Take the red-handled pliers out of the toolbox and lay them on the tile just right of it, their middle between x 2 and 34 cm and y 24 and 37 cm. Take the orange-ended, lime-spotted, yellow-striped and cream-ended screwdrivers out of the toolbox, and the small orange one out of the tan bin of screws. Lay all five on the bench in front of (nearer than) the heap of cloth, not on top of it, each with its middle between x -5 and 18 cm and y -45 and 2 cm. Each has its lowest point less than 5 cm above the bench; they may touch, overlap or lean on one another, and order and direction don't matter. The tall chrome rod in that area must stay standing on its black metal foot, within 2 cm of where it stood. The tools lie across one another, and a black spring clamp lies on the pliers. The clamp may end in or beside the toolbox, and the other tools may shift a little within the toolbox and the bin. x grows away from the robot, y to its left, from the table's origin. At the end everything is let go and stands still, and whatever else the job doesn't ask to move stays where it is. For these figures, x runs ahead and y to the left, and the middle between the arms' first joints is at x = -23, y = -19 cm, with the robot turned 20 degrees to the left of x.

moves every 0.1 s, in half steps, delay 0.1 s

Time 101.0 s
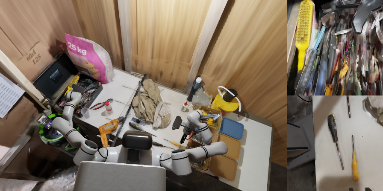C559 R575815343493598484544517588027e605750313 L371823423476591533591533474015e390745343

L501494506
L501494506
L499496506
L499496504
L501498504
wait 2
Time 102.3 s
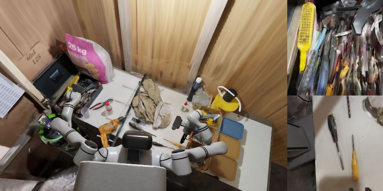C559 R575815343493598484544517588027e605750313 L371820422477591535591533474015e388744341

L488492467
L488492469
L488494469
L489496479
L488474473
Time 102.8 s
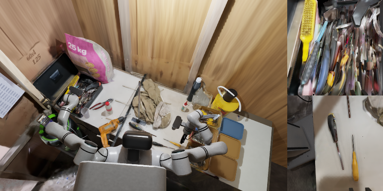C559 R575815343493598484544517588027e605750313 L368819415476591534591533475015e383742335

L489452465
L487430476
L490420487
L496446501
L498482500
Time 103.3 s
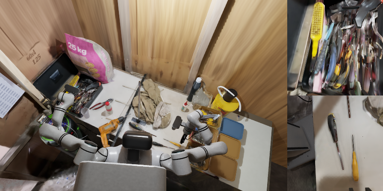C559 R575815343493598484544517588027e605750313 L367803412476591535591533475015e379736332

L499502496
hold
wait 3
L521496503498506498490e503498504
L577486516499524492490e506500513
L651470528502550486490e511502521
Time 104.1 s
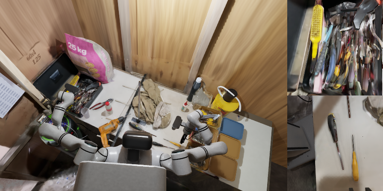C559 R575815343493598484544517588027e605750313 L373802412480592535589531468015e380735334

L715454523502570482490e518502530
L748440499504586483490e523502537
L758426467506600487490e527502539
L741426429507604493490e530500540
L709430403512602498490e532498540
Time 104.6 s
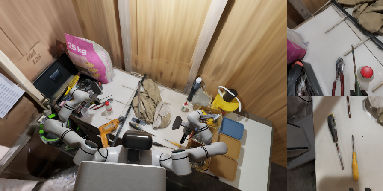C559 R575815343493598484544517588027e605750313 L434786408522590536540526412015e385735341

L665442389513596504490e531498534
L617458393513584508490e528496530
L575472415513564508490e521498523
L541486448507538505490e514500512
L515494480502514502490e505500505
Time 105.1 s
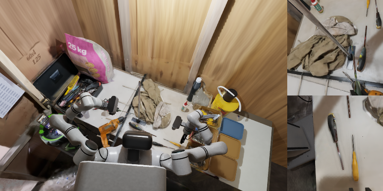C559 R575815343493598484544517588027e605750313 L462777384537589525476535410015e391734348

L504498497
hold
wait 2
L508516501497500496490e500514498
L525558503491504491490e503544492
L541614503484508486490e509580481
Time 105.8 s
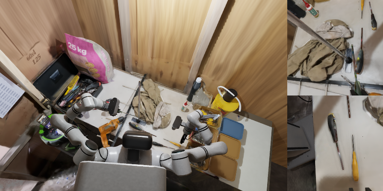C559 R575815343493598484544517588027e605750313 L464781384540589522474535410015e393740346

L555660493482508484490e518608465
L565688471482510484490e526620452
L573692446488514483490e532618439
L573672430492516485490e535604433
L567630428496514488490e536578441
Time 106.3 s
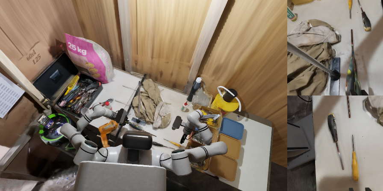C559 R575815343493598484544517588027e605750313 L479827376552585506465528411015e398763337

L548576451499508492490e525546462
L524528481e512518484
L508504499
hold
hold
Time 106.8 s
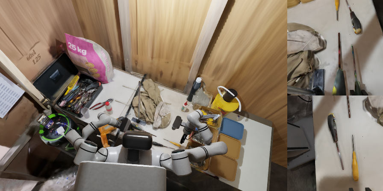C559 R575815343493598484544517588027e605750313 L485836370555583504463529412015e402771331

hold
L502502500
L502506500
L500508500
L500510498
L500510498
L500506498
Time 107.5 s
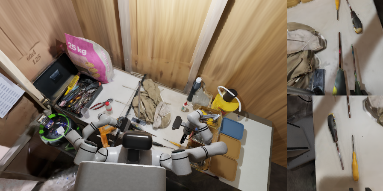C559 R575815343493598484544517588027e605750313 L486838370555583504463529412015e402772330

L500506498
L500508498
L500510498
L500510500
L500508498
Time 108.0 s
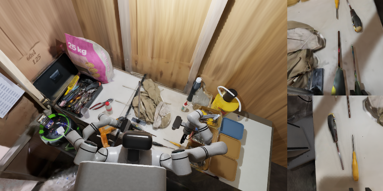C559 R575815343493598484544517588027e605750313 L486839370555583504463529412015e402772330

L500506498
L500506498
L500508498
L500510498
L500510498
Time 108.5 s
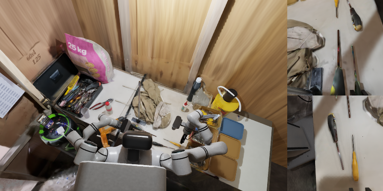C559 R575815343493598484544517588027e605750313 L486841370555583504463529412015e403773329

L500510498
L500508498
L500508498
L500510500
L500506498
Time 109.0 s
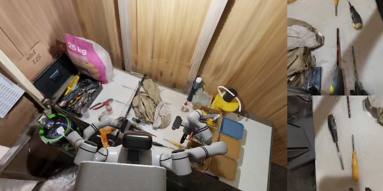C559 R575815343493598484544517588027e605750313 L486843370556583505463530412015e403773329

L497504496
L500500500
hold
hold
hold
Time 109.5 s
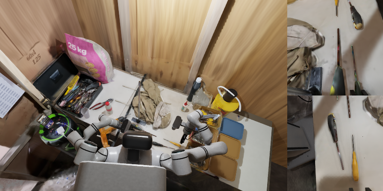C559 R575815343493598484544517588027e605750313 L486842370555583504463529412015e403773329

hold
L500498500500500500514
L500496500500500500511
L490484499502500500508
L482472498
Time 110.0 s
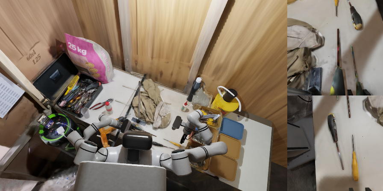C559 R575815343493598484544517588027e605750313 L486841370556583505463530412025e402772330

L478442501
L482414502498498502500
L463412507497490510500
L439424508494484519500
L423430510495482525500
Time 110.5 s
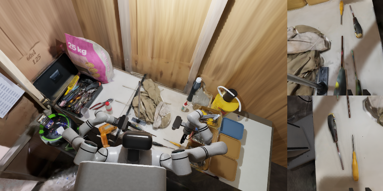C559 R575815343493598484544517588027e605750313 L478822370550586506469524408025e397763335

L419430511493480525500
L417432511493480525500
L417430511493480525500
L419430511493480525500
L417430511493480525500
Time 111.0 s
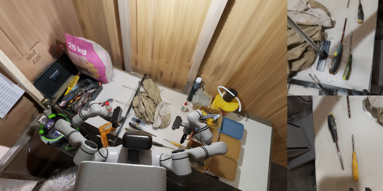C559 R575815343493598484544517588027e605750313 L457804373529596506484511402025e392748343

L451458509498490516500
L484486504
hold
hold
hold
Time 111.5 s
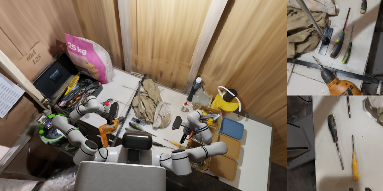C559 R575815343493598484544517588027e605750313 L451799374522597507488509401025e390741345

L487500512500490500500e493498495
L462500546499468496500e481496482
L419502588501440494500e467494468
L364506611504418497500e460490455
L309508612506404499500e454484446
L264506594508400503500e453480438
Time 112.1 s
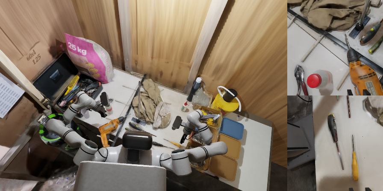C559 R575815343493598484544517588027e605750313 L425800395518596520544510411025e384738338

L240504559509404509500e459478439
L251498522508416511500e468478446
L293494494506434511500e476480457
L371494487505460507500e486486472
L449496493503484504500e494494487
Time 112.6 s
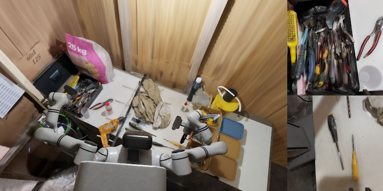C559 R575815343493598484544517588027e605750313 L371800402493595530588520458025e377734327

L490498499
hold
hold
hold
L497504506500504502500e500500500
L490518515503512504500e502504502
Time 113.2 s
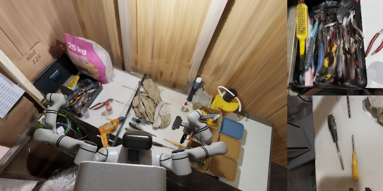C559 R575815343493598484544517588027e605750313 L370800402492595530588521458025e376734326

L483534526505522507500e502510502
L476552531506530511500e504514501
L468560535506534517500e504518503
L460560534507534521500e504518503
L455556528505534522500e504518503
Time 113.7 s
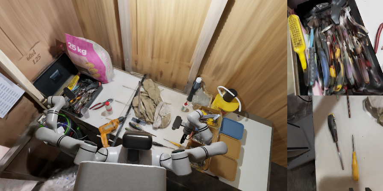C559 R575815343493598484544517588027e605750313 L361812410488592538569535437025e377736326

L457548522505530522500e504516503
L468536518504522518500e504512501
L481524509502514512500e502508502
L492510503501504504500e502504500
L501502504
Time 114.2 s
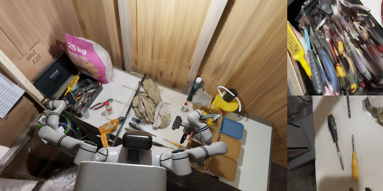C559 R575815343493598484544517588027e605750313 L354819413482589543551545427025e378739327

hold
hold
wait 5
L500504500
L498506502
L499506504
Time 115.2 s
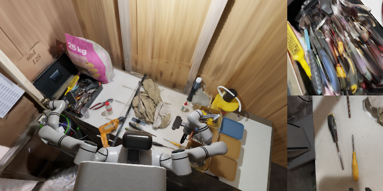C559 R575815343493598484544517588027e605750313 L354820414483589542551545427025e378739328

L501506504
L501506504
L498506502
L501506504
L501508504
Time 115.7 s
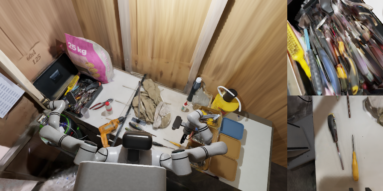C559 R575815343493598484544517588027e605750313 L353821415483589543552545427025e379740329

L501508504
L498506502
L498506502
L500506502
L501506504
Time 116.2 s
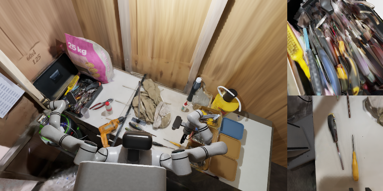C559 R575815343493598484544517588027e605750313 L353823415483589543552545427025e380741330

L499508504
L500506502
L502506502
L501506504
L501508504
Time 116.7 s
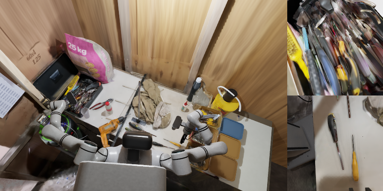C559 R575815343493598484544517588027e605750313 L353824416482589542551545427025e380742331

L501506504
L501506504
L501506504
L500500500
L500500500
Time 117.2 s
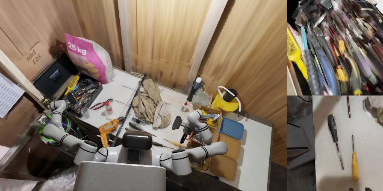C559 R575815343493598484544517588027e605750313 L353826416483589542551545427025e381743332

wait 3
L500498502
L499496504
L499496504500500500475
L501498504502500500475
L504502497500500500486
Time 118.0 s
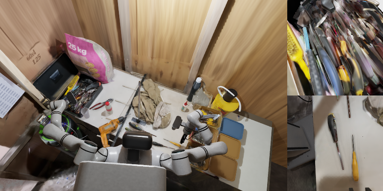C559 R575815343493598484544517588027e605750313 L352825417482588543551546427015e381743332

L502502498500500500486
L502500498498502500486
L502496498
L504492497494500501490
L502490500494500503490
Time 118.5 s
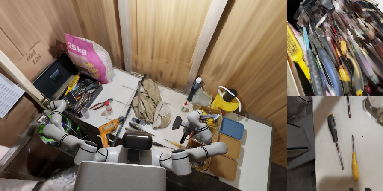C559 R575815343493598484544517588027e605750313 L352824417482589542551545426015e381742332

L502488502494500503490
L500490502
L501494504
L501496504
L501496504
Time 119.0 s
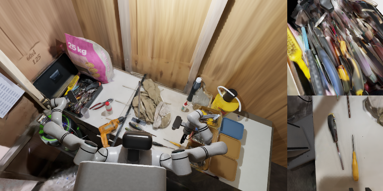C559 R575815343493598484544517588027e605750313 L352823417481590539551543425015e382740335

L501496504
L501498504
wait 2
L500490502496500503490
L500482500493500505490
L496478497493500507490
L493480493491500505490
L490482489491500505490
L490482489493500505490
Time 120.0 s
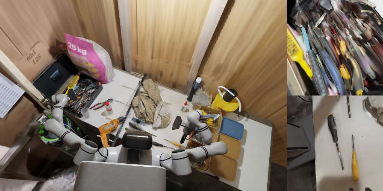C559 R575815343493598484544517588027e605750313 L353818416478592533549540422015e383737337

L485486482495500505490
L483490476
L478492469
L477492467
L484468472
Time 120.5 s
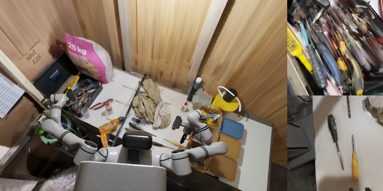C559 R575815343493598484544517588027e605750313 L350816411476592531547539421015e380734334

L493444475
L498424484
L502420486
L499450492
L494484497
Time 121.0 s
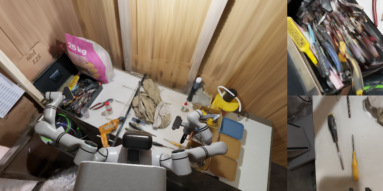C559 R575815343493598484544517588027e605750313 L351800408476592531548539421015e377727330

L496500497
L496500497
L496500497
L496500497
L496500497
L496500499
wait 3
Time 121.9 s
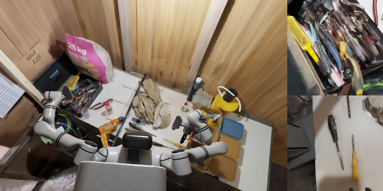C559 R575815343493598484544517588027e605750313 L351800407476592531548539421015e377726330

hold
L511498505500504500490e503500504
L543492516500512498490e503498508
L589482532499526494490e508494515
L633472541501538492490e511490521
L662462537501548494490e513488522
L681452524499556496490e516486528
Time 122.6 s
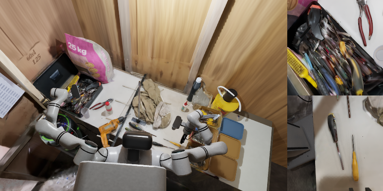C559 R575815343493598484544517588027e605750313 L376795414488593535527537411015e379724334

L692448504498564500490e518482532
L693446480499568504490e520480532
L680448456499570508490e522478529
L657452436498572514490e522476529
L631460422499572520490e524476527
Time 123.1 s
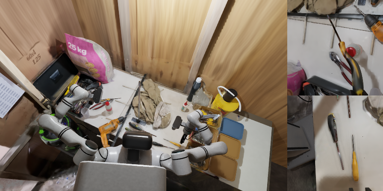C559 R575815343493598484544517588027e605750313 L423782406505594534468534412015e384719341

L602468418503568522490e523476523
L572476418503562526490e521478519
L546482425506556527490e523478519
L528486440507548525490e520480515
L514490454505538522490e516482512
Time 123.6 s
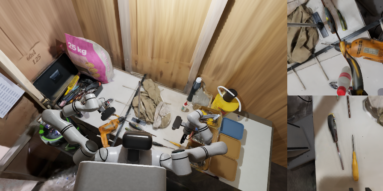C559 R575815343493598484544517588027e605750313 L441777386502594535420522444015e390714346

L506492469504528518490e513486510
L502494482503516510490e509492505
L499498492503506504490e502498502
hold
hold
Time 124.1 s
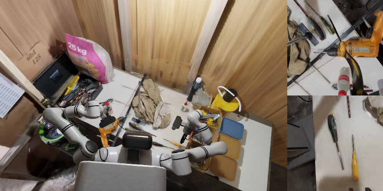C559 R575815343493598484544517588027e605750313 L441776381499593537412517456015e391712348

hold
hold
L502506502498500498490e501506504
L508528503496498497490e501526506
L517556504491496491490e499552510
L526584500486494486490e497578508
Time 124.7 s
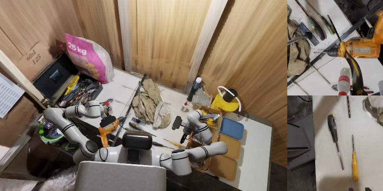C559 R575815343493598484544517588027e605750313 L443781382501594535413518454015e392719348

L532606496483490482490e498600502
L539622487483490480490e501618492
L545632476483488478490e505628477
L554634464483488476490e511632462
L559626458485486476490e519630447
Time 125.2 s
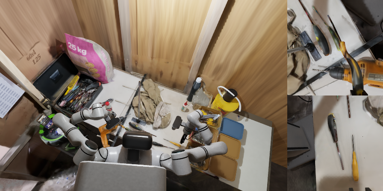C559 R575815343493598484544517588027e605750313 L452811380514596524422526443015e393745344

L562614451487484478490e526620438
L566598451489486479490e533606433
L566580453491488481490e535588433
L559560460494490483490e532568439
L546540470496492486490e528548452
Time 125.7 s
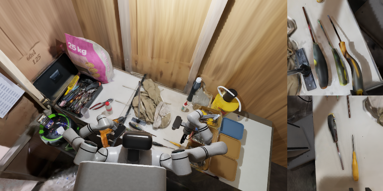C559 R575815343493598484544517588027e605750313 L466834369527594519435533432015e399769331

L530522482497494492490e518528469
L515508492e509512489
L508502497
L504502497
hold
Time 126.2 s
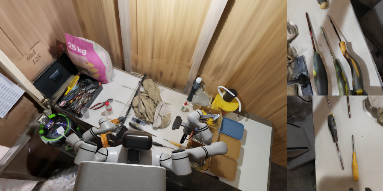C559 R575815343493598484544517588027e605750313 L470837367530594518438534430015e402774325

hold
L504500497
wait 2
L502504500
L502506500
L500508500
L500508500
L498506500
L498504500
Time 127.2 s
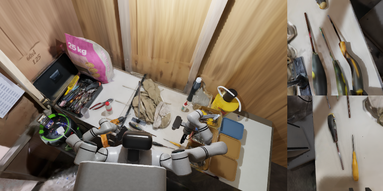C559 R575815343493598484544517588027e605750313 L470839367530594518438534430015e402775325

L498506500
L498508500
L498508500
L498508500
L498510500
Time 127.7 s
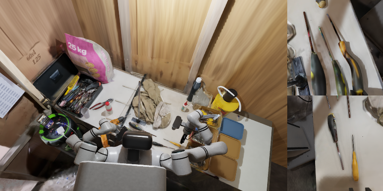C559 R575815343493598484544517588027e605750313 L470840367530594518438534430015e402775324

L498506500
L500506500
L500508500
L498508500
L498508498
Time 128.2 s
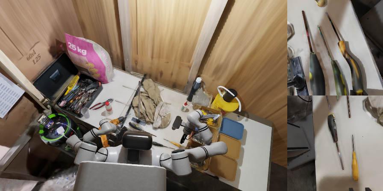C559 R575815343493598484544517588027e605750313 L470842367530593518438534430015e403775323

L498508498
L498508498
L498510500
L496510501
L500500500
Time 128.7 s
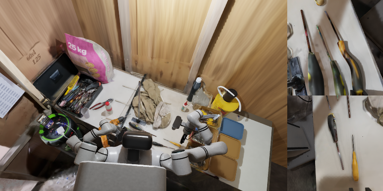C559 R575815343493598484544517588027e605750313 L471843368531593519438535430014e403776323

L500500500500500500490
hold
hold
hold
L498498500500500500514
